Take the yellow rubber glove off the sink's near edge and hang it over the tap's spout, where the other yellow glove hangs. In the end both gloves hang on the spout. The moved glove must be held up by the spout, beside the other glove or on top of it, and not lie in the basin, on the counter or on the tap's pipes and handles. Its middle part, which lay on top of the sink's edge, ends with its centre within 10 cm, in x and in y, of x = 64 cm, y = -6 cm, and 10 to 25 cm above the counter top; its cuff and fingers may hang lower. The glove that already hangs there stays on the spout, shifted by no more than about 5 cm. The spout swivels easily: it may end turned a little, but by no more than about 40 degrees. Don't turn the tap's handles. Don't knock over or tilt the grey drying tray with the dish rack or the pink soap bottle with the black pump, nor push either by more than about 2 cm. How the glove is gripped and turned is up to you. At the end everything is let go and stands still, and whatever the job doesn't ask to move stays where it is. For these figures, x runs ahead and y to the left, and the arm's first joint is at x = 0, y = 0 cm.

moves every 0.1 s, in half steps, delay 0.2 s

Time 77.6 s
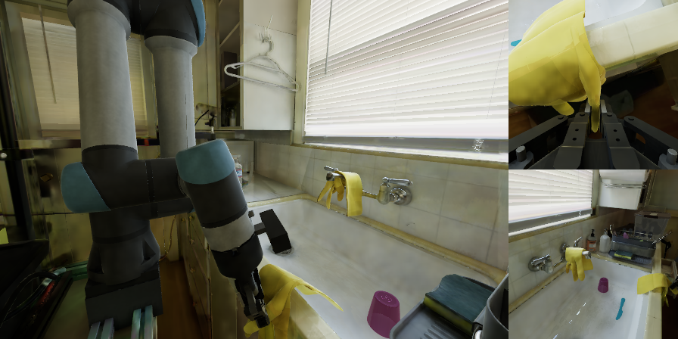C510 R503574328528596505514501401008

R505366506497504512492
R507366512498504514492
R519376533497504512492
R530384550497504512492
R543404575497504512492
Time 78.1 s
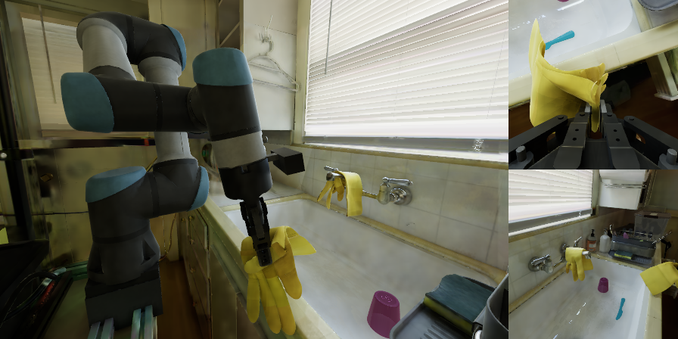C510 R505548330519598503511501401008

R549416586500504513492
R554424597500504513492
R554426597498504514492
R554428597497504512492
R554428597497504512492
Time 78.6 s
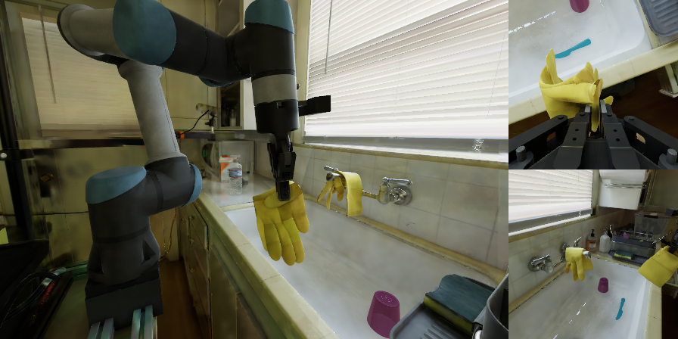C510 R516528349509600502508501400008

R554428597498504511492
R554428597500504513492
R554428597500502507492
R555428598
R554428597
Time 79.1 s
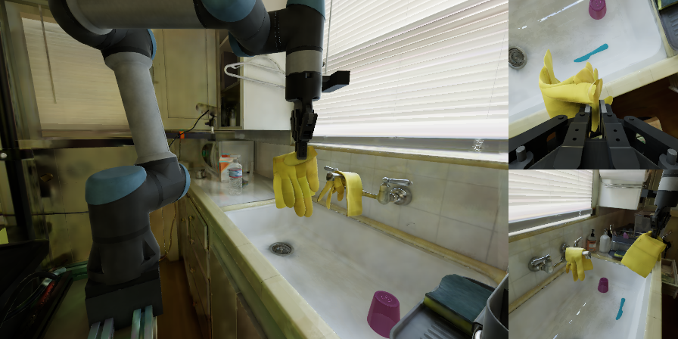C510 R529510373500600501505501400008

R557430597
R552434591
R549438586
R538450569
R533458558
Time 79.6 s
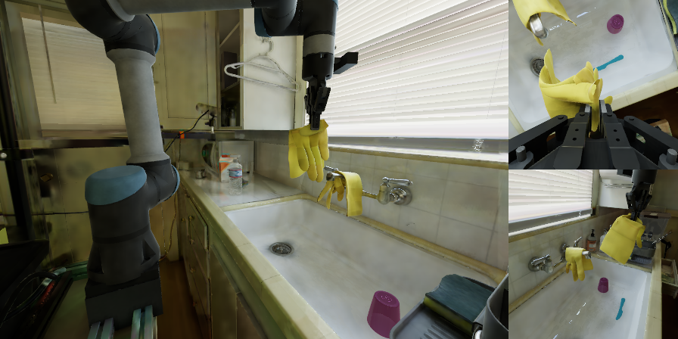C510 R540496392500600500505500400008

R522472541
R517476533
R509488516
R503494508
hold
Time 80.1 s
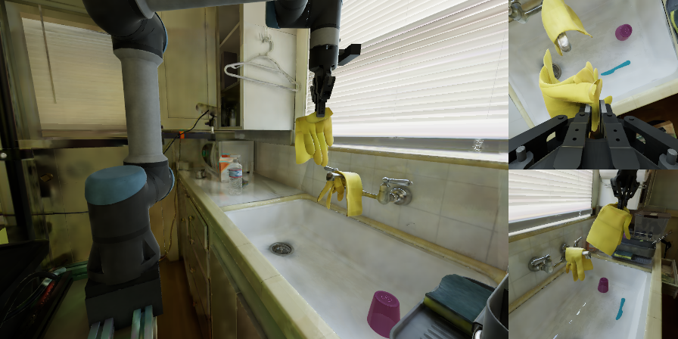C510 R546489402500600500505500400008

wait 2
R504498502
R520494510498500504492
R541490519496498508492
R561488532494498512492
R572490541493498515492
R580496551493498515492
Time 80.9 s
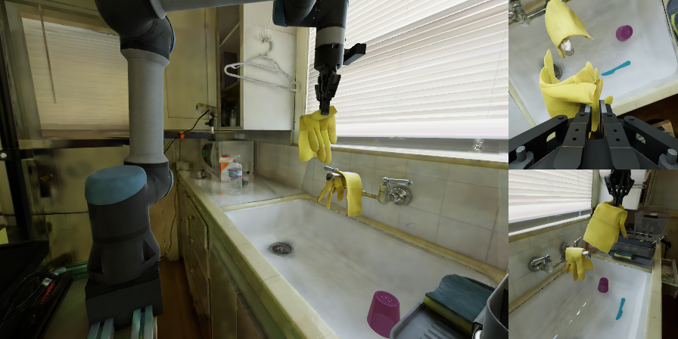C510 R552488405496600498506499400008

R580504555493496518492
R574514557492496516492
R563518555492496516492
R550524550492498513491
R537522540494498509491
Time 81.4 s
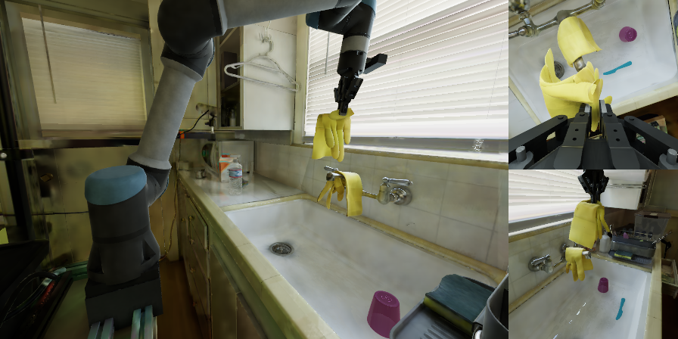C510 R569489417483598492508494401009

R522516526496498505491
R511508512
R502502503
hold
hold
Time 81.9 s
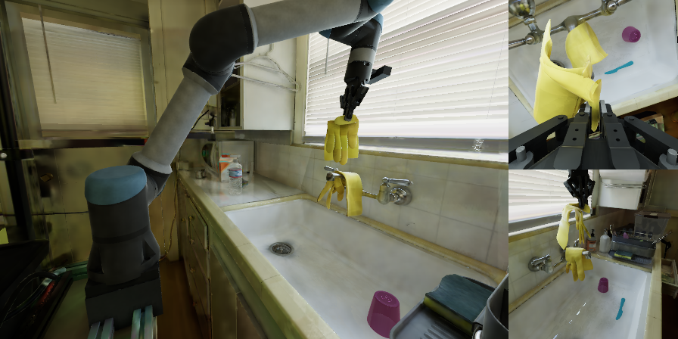C510 R574492422479597490510492401009

hold
hold
hold
hold
hold
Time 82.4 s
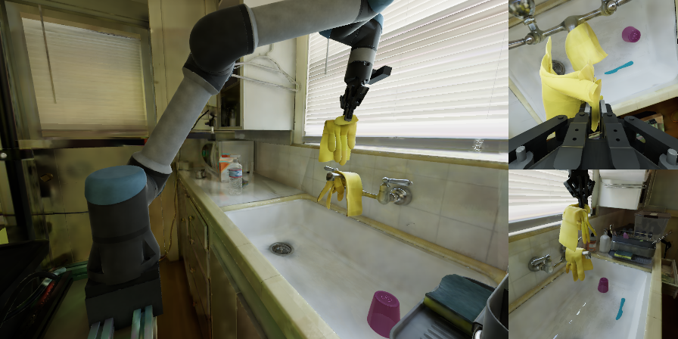C510 R574492422479597490510492401009

hold
hold
hold
hold
hold
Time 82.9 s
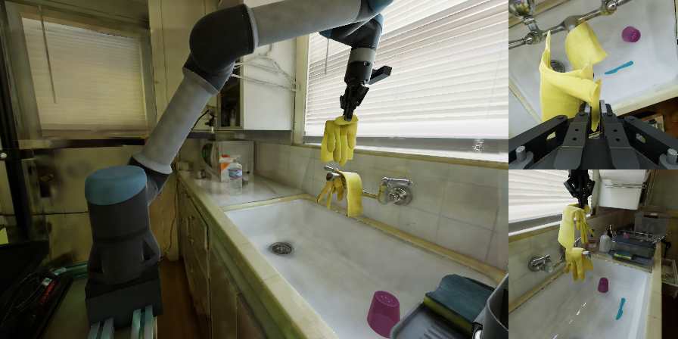C510 R574492422479597490510492401009

hold
R500508497500492500491
R501516492500484500491
R500524487500474500491
R501526484500470500491
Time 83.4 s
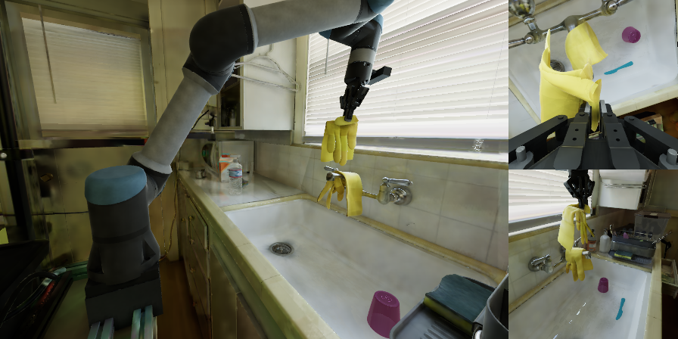C510 R574493422479597489515492401009

R502520489500478500491
R501520492500486500491
R501522494499494498491
R500530493499492498491
R501530494
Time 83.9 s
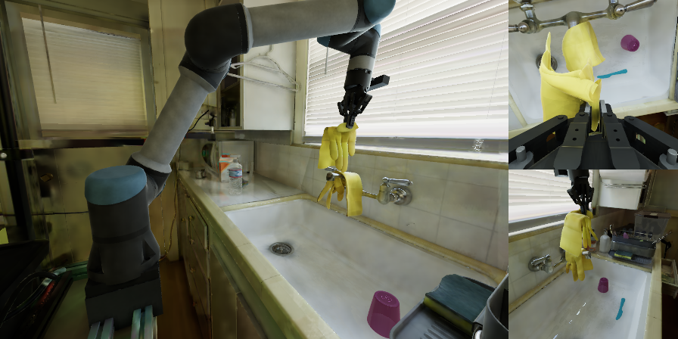C510 R574499419481597485530492405009

R501530494
R504530495
R502524493
R504524492
R504526489
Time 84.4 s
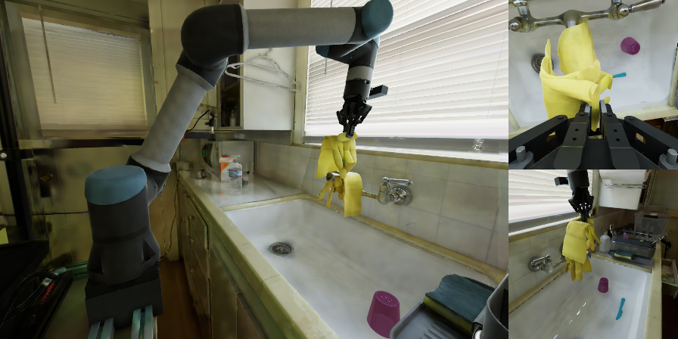C510 R575506419482597485532491406009

R506530488
R503524488
R502524493
R500526497
R500530500
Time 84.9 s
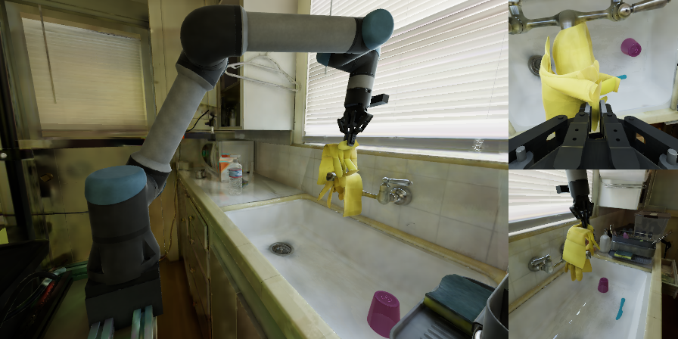C510 R575512417482597485532491406009

R499526498
R498522501
R500520503
R498520504
R500520503
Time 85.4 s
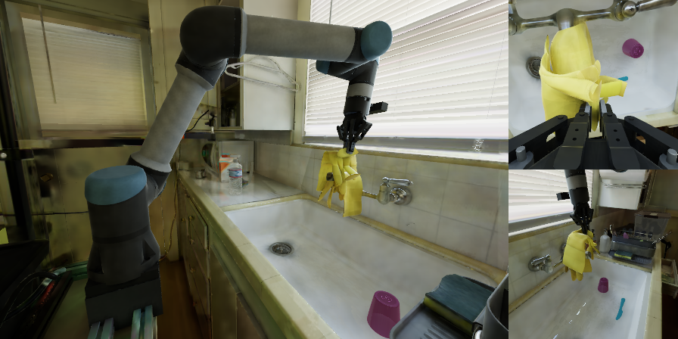C510 R575518418482597485532491406009

R498520504
R500514503
R500514503
R500514503
R500516503
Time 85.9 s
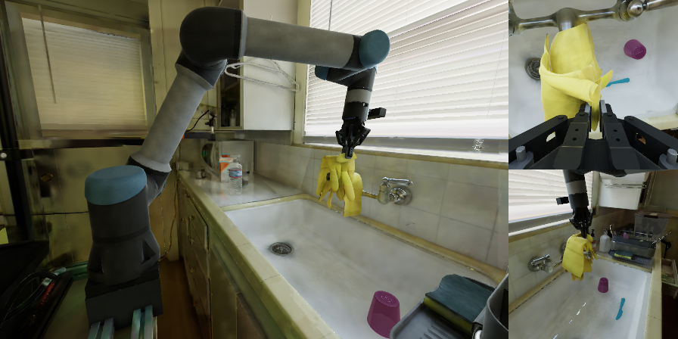C510 R575522418482597485532491406009

R500516503
R500514503
R500514503
R500512503
R501512502
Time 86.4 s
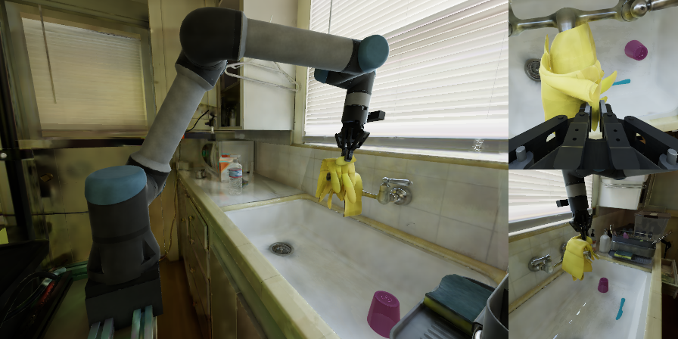C510 R575525419482597485532491406009

R501512502
R501512502
R500510503
R500510503
R500510503
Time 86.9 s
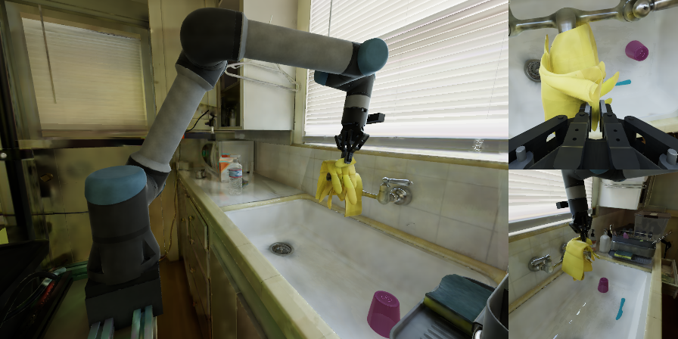C510 R575526419482597485532491406009

R500510500
R500510500
R501510502
R501510502
R500510503
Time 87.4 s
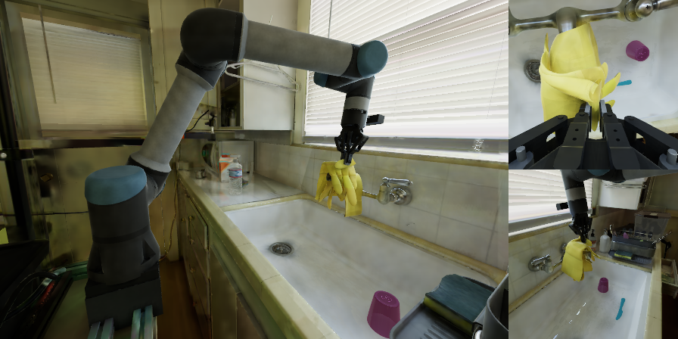C510 R574527419482597485532491406009

R498510501
R501510502
R501506502
R501504502
hold
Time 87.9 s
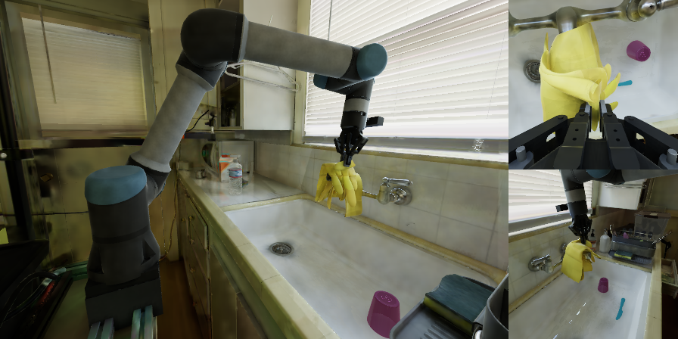C510 R574529419482597484532491406009

hold
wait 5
R500500497501500502540
R502500493501500502540
R505498486500500500540
R507496480500500500540
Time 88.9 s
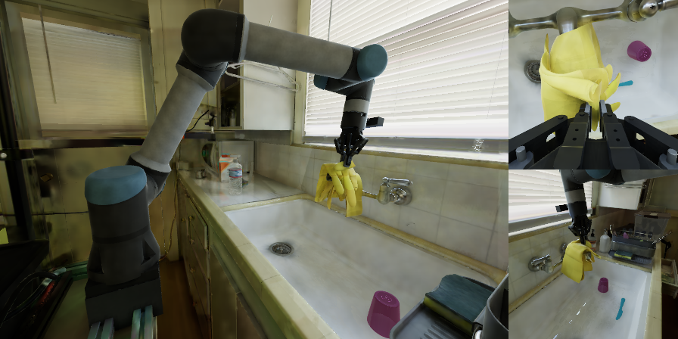C510 R575529419482597485532492406025

R508494477500500500540
R508492474500500500540
R508490474499500498531
R508490474499500498520
R503478480502500499509
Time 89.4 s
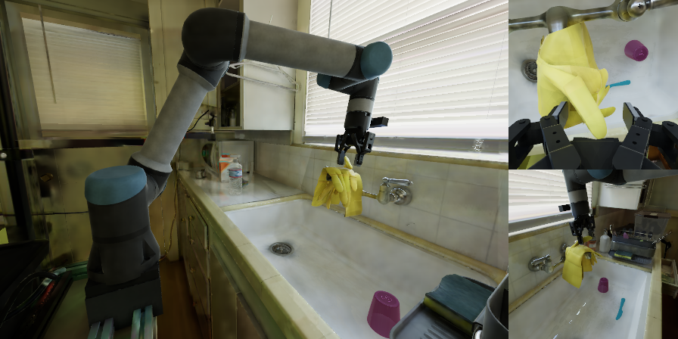C510 R576529415481597485532491406076

R498470484
R491446484
R487430480
R480400473
R476384468
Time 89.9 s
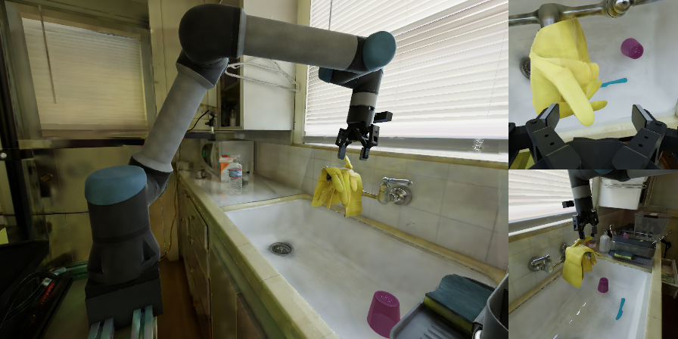C510 R574520411481597486532492405085

R480402473
R486432481
R494468489
R498480494
R501490494
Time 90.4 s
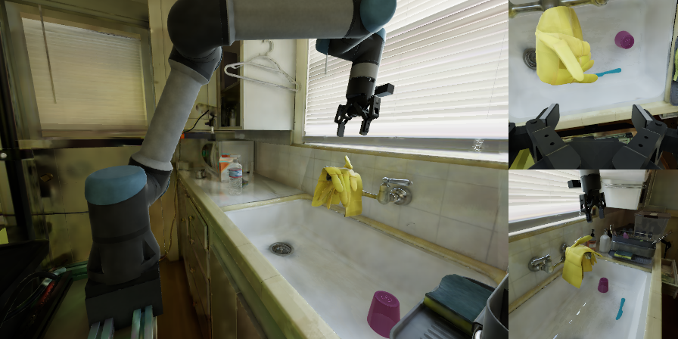C510 R571505407481597486532492405085

R499490496
R499492496
R500494497
hold
hold
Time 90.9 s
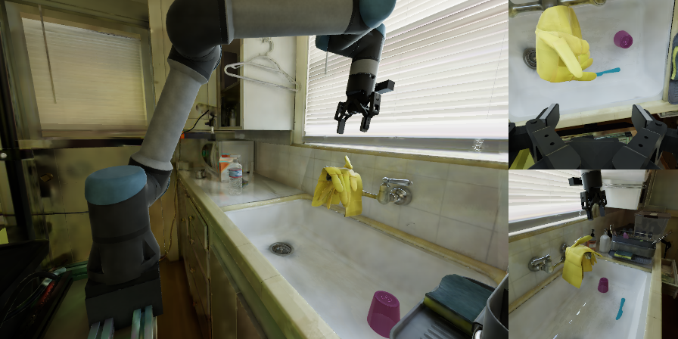C510 R571504406482597486532492405085

hold
hold
hold
hold
hold
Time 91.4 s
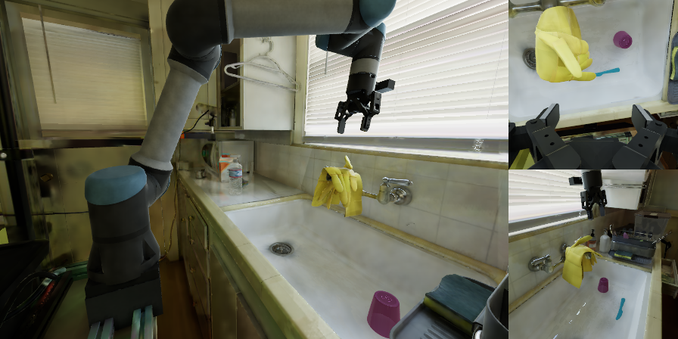C510 R571504406482597486532492405085

hold
hold
hold
hold
hold
